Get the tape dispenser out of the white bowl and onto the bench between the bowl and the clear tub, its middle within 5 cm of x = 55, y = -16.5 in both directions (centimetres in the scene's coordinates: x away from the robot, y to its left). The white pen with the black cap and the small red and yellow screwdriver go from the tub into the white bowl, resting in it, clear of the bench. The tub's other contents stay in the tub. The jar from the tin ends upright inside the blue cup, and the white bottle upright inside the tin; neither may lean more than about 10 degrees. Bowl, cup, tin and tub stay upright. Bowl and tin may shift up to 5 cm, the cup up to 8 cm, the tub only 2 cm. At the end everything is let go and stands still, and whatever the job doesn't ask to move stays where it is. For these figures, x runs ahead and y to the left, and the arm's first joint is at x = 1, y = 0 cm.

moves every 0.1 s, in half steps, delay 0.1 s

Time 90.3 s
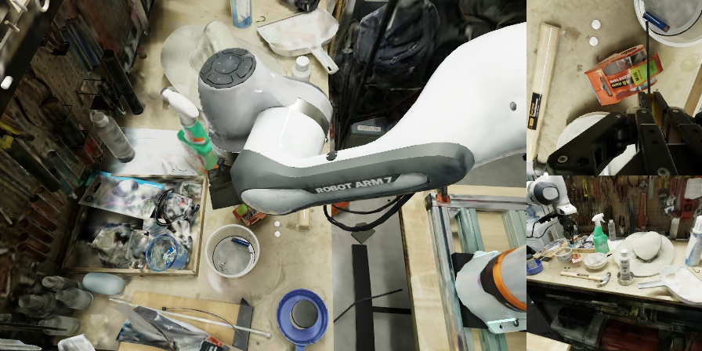C564 R486666323500600498402500481010e592557287

R533488564482520500490
R524488550484514501490
R521490556484514501490
R516492559484516501490
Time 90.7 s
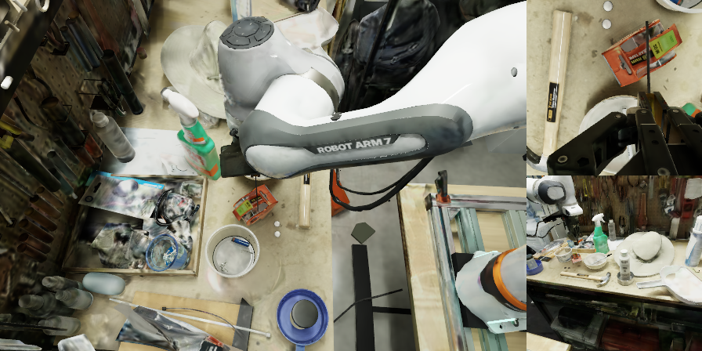C564 R491665332500600494400500490010e593557290

R516492571482518500490
R506494557484514501490
R499502563484514501490
R492514568484516501490
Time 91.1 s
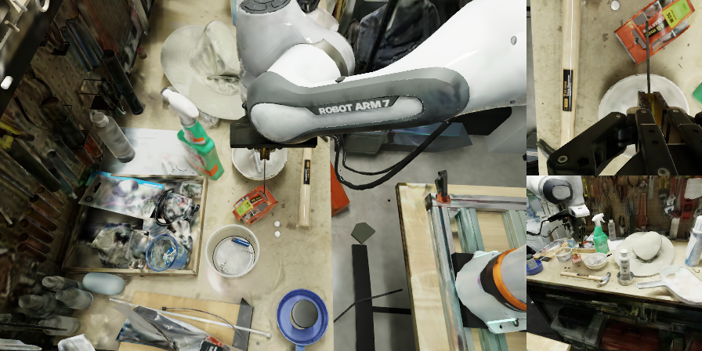C564 R496664343499599488400500501010e593558293

R489522579484518501490
R486520565486514499490
R484532566488510499490
R482542564489506502490
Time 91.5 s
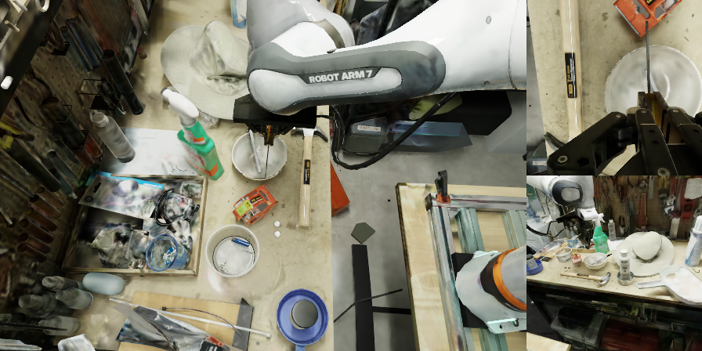C564 R498667352499599485401500510010e590560296

R483552570489504502490
R482542555489502502490
R481554543491500502490
R476560528493498503490
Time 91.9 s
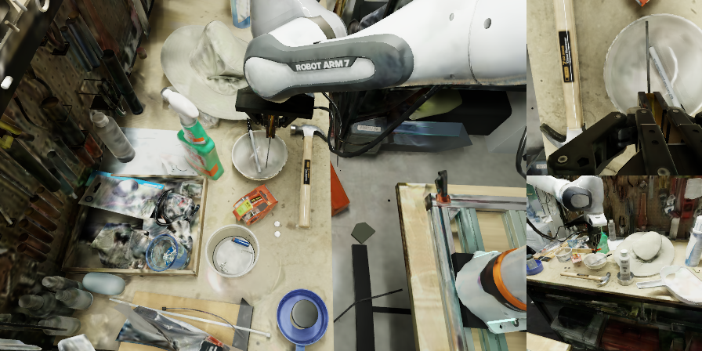C564 R499674362499598483401501514010e584564300

R476564517493498503490
R474562517495498505490
R474552517496498507490
R472544517496498507490
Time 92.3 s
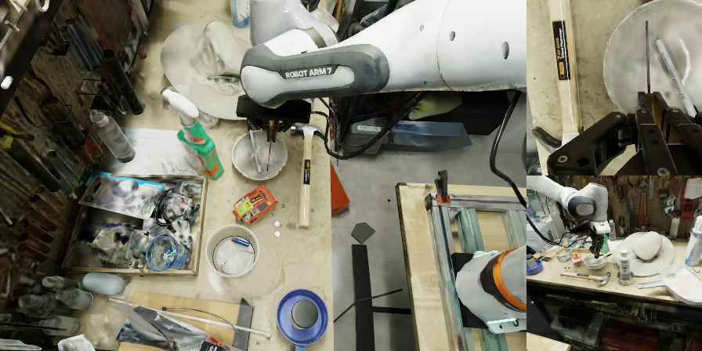C564 R499682363501598482401503514010e580567301

R473536513496498507490
R473532511496498507490
R474528509496498509490
R474528509494498509490
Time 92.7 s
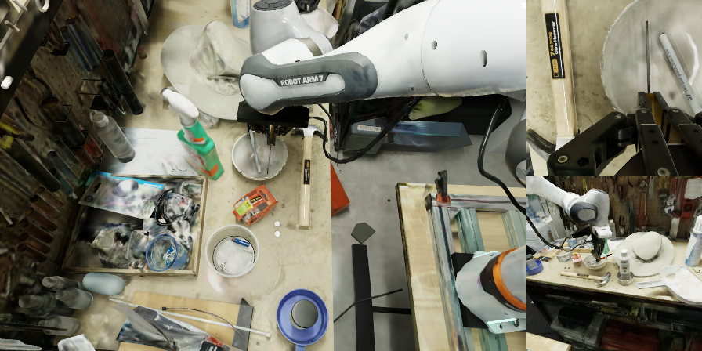C564 R499686364501598482401504513010e578569302

R474528507494498509490
R476528507496498507490
R474524507496500507490
R474518507496500507490
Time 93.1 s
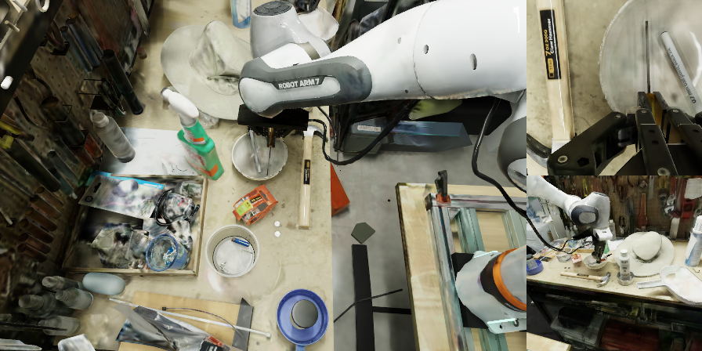C564 R499689364501598482401504513010e577570303

R474512507496500507490
R474510507496500507490
R476510505496500507490
R476510505496500507490
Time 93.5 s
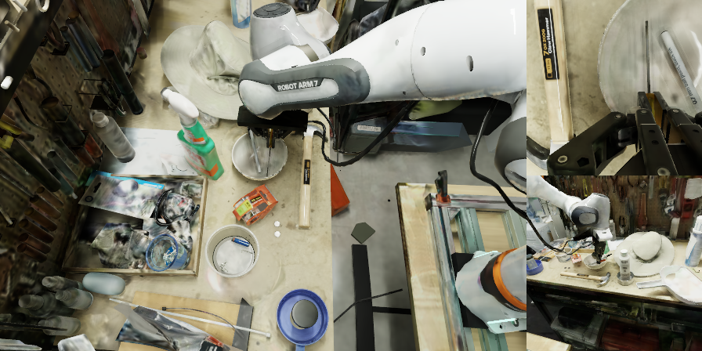C564 R499690364500598482401503513010e577571303

R480510506496498507490
R486506507
R491504504
R496502501
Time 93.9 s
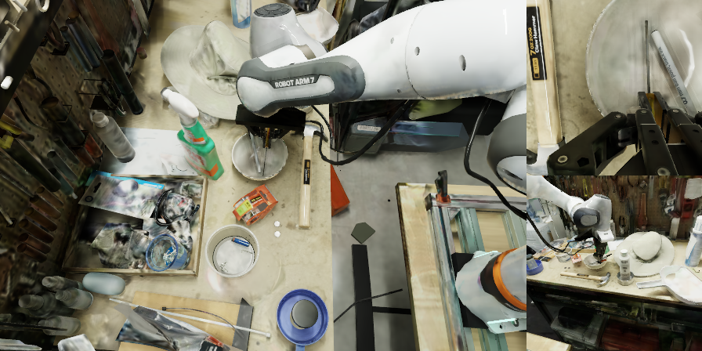C564 R497691365498598480401500513010e576571304

hold
hold
hold
hold
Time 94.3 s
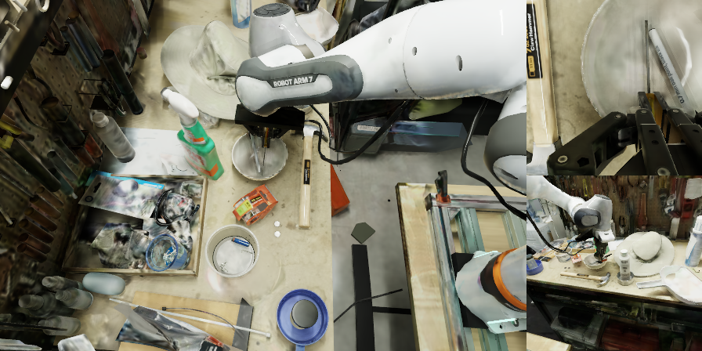C564 R496691365497598480401500512010e576572304

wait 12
R502498498500500500516
R502498498500500500516
R502498498500500500516
R502498498500500500507
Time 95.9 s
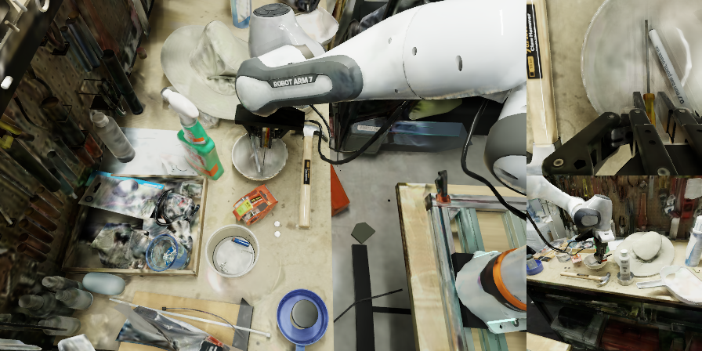C564 R496691365497598480401500512023e576572304

hold
hold
hold
hold
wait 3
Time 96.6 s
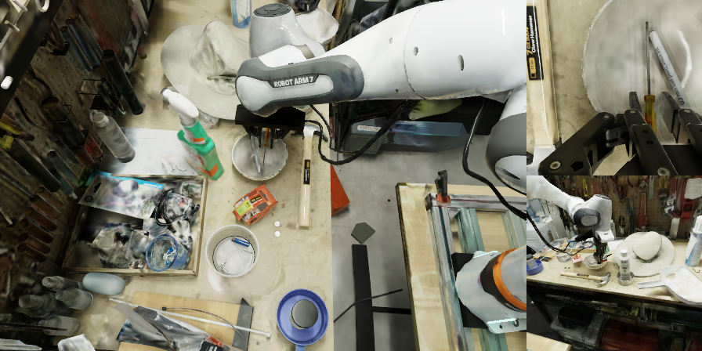C564 R496691364497598480401500512026e576572304

R502478502
R500456502
R500420500
R503392497
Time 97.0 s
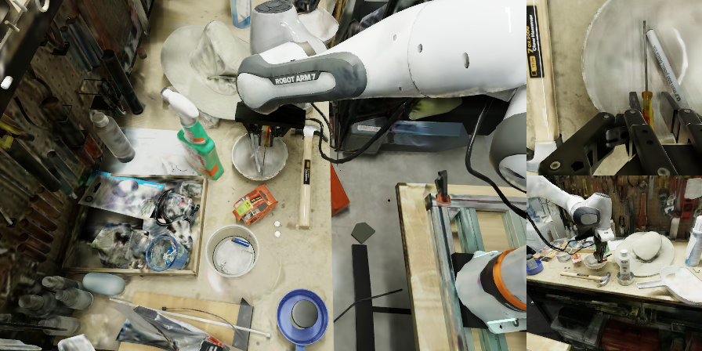C564 R496688365496598480401498513026e577570304

R507372497499500496540
R508362500500500492540
R507400504500502492540
R507442506502502490540
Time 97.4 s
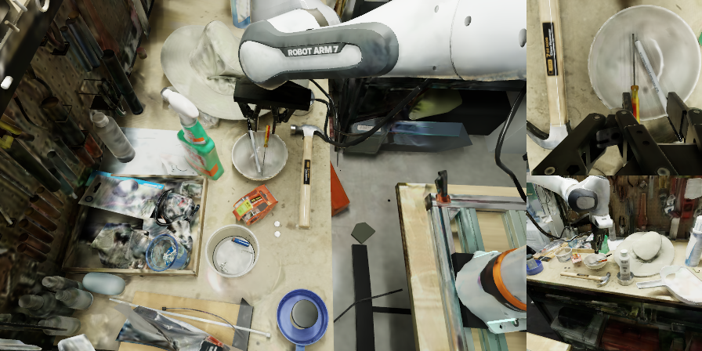C564 R495671364494598479401496512044e583565302

R507482506502502490540
R507504506503500488530
R507508508503500488520
R507508508503500488511
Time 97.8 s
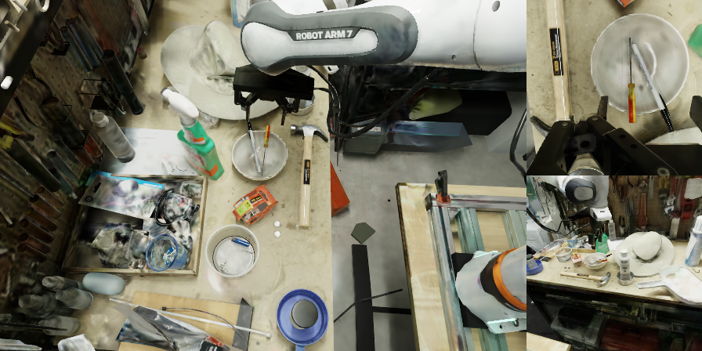C564 R496665364494598479401497513087e585564301

R500504508502500492500
R496502507
R494500507
R497498505
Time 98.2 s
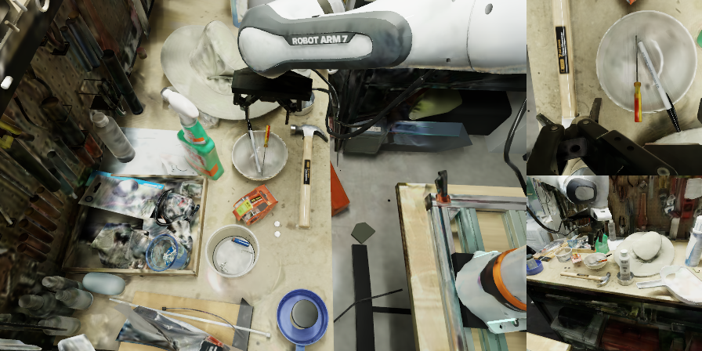C564 R496666364497598480401500513088e584564301

R499498504
hold
hold
hold
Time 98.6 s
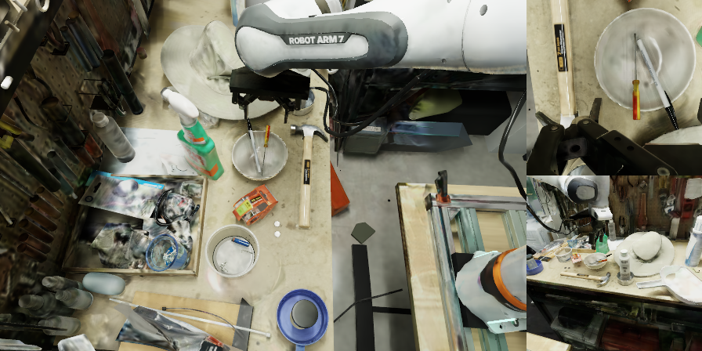C564 R496666365498598480401500513088e584565302

hold
hold
hold
hold
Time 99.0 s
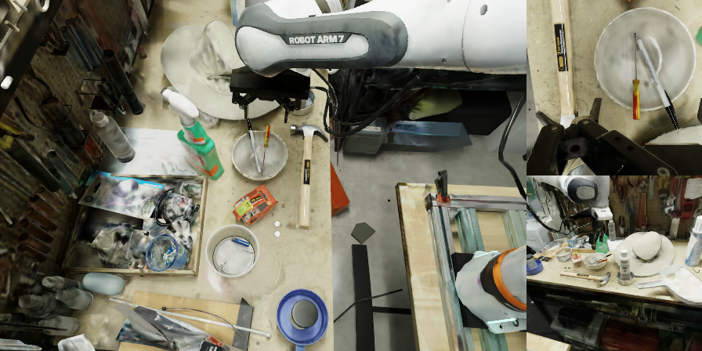C564 R496666365498598480401500513088e584565302

hold
hold
hold
hold
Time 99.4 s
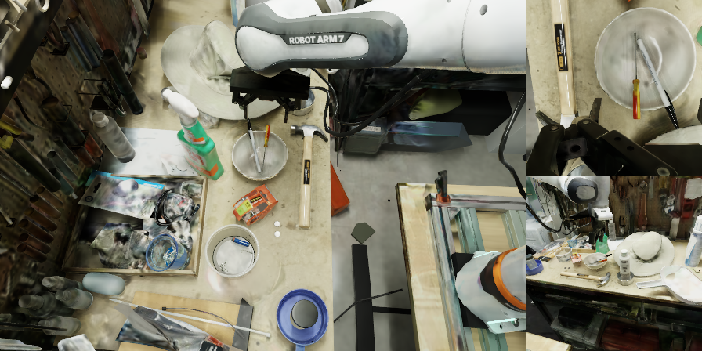C564 R496666365498598480401500513088e584565302

hold
hold
hold
hold
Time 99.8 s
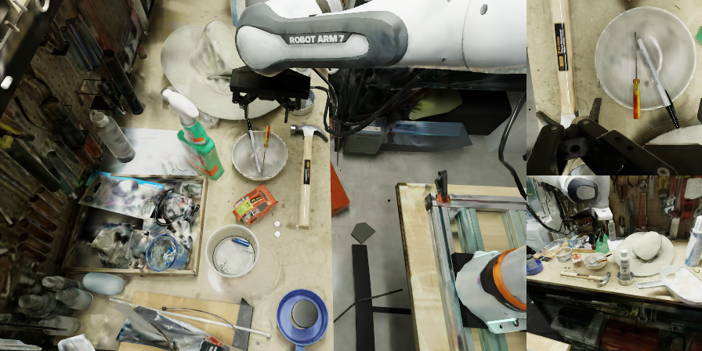C564 R496666365498598480401500513088e584565302

done
